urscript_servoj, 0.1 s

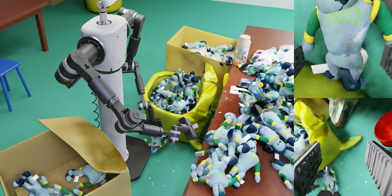R joints -41 80 9 -45 122 29 -39, 599 -19 490, 24 77 -59, 60 -59 -53, 46. L joints -74 -89 137 -62 25 45 20, 249 250 130, 18 -2 -98, -97 -15 -17, 80. Camera 824 -1538 1767, -28 78 -56, 94 34 0
servoj([-0.7147, 1.4039, 0.1528, -0.7925, 2.1254, 0.5119, -0.6858]) # right
rq_move(109) # right
servoj([-1.2967, -1.5559, 2.3846, -1.0796, 0.4302, 0.7854, 0.3435]) # left
rq_move(0) # left

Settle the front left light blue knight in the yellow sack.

rq_move(115) # right
servoj([-1.3032, -1.5589, 2.3811, -1.0493, 0.4379, 0.7649, 0.3358]) # left
